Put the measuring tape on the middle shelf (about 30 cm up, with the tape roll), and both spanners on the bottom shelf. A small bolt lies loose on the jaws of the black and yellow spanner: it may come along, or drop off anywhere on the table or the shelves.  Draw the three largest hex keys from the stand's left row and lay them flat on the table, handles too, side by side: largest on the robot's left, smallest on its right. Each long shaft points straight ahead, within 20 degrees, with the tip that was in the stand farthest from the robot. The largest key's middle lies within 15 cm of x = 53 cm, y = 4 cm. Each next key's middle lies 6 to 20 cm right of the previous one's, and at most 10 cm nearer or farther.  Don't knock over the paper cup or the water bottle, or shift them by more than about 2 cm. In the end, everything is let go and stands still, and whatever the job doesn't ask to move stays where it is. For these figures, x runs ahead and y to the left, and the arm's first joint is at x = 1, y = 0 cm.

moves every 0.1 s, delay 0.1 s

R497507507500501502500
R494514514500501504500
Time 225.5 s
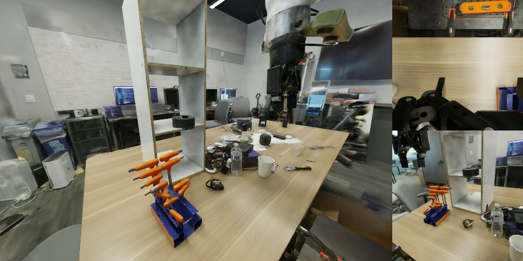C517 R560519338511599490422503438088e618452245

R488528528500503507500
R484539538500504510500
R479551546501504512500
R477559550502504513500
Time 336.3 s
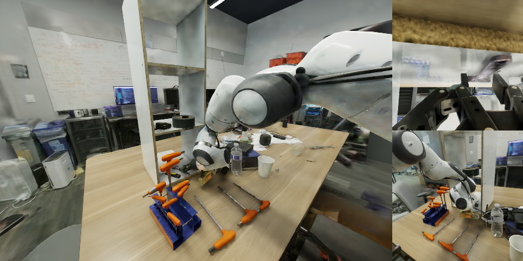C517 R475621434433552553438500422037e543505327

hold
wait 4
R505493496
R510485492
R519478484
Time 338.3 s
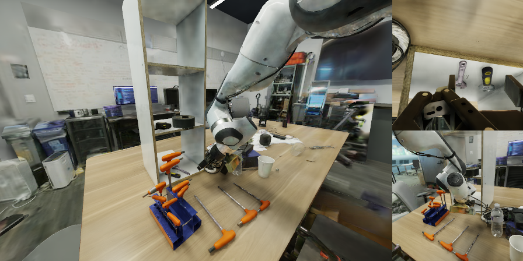C517 R507601405448578534442496419068e559467311

R527472462492504487507
R525472463494504488512
R523472464496505489506
R519474470497505492509
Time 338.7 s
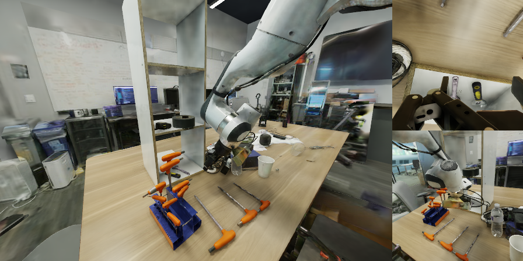C517 R515594392461588526441498419085e567458302

R517477476498505493500
R512483487499505496500
R508488496500505498500
R505492503501504500500
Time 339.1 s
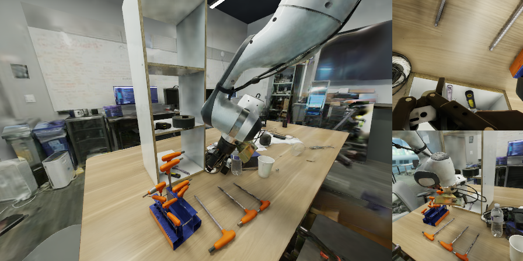C517 R519589384466591524440499420088e572454296

R503494508502504500500
R502495510502504500500
R501494510502504500500
R500495509502504500500
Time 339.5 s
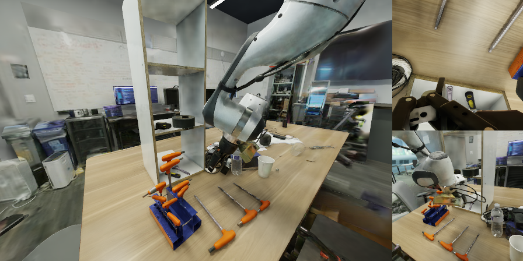C517 R520589384466591524440499420088e573453295

R498496507
R497497505
R497499503
R498500503
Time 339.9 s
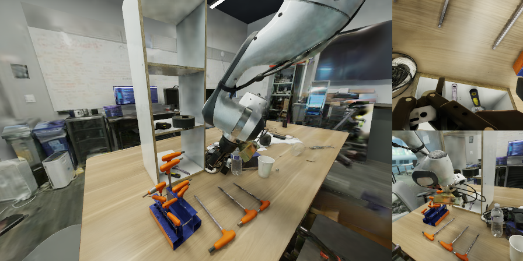C517 R520588385467590527437500422088e573453295

R499501502
R500501502
R500502501
R500502501
R500502501
R500502501
R500502501
R500502501
R500502501
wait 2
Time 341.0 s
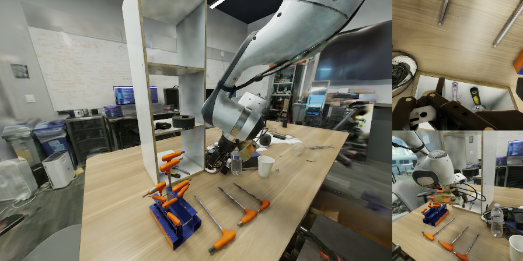C517 R519588386467590527437500422088e573453295

hold
hold
hold
hold
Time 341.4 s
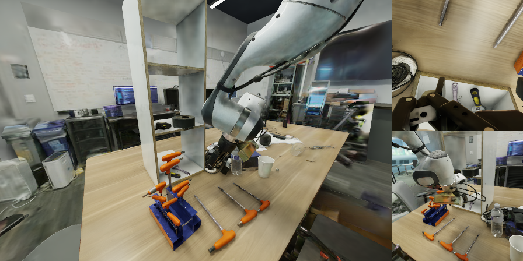C517 R519588386467590527437500422088e572453295

hold
hold
hold
hold
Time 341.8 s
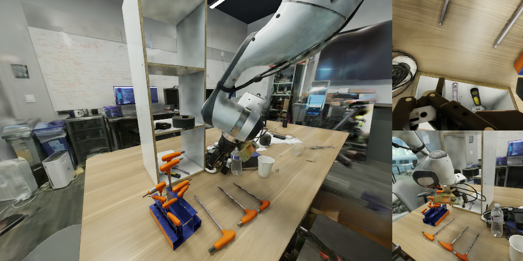C517 R519588386467590527437500422088e572453295

hold
hold
hold
hold
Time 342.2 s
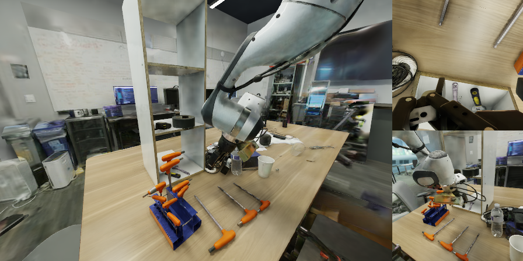C517 R519588386467590527437500422088e572453295

hold
hold
hold
hold
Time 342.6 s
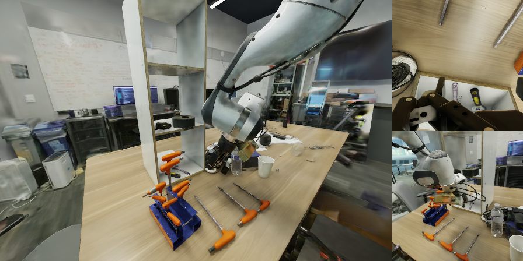C517 R519588386467590527437500422088e572453295

done
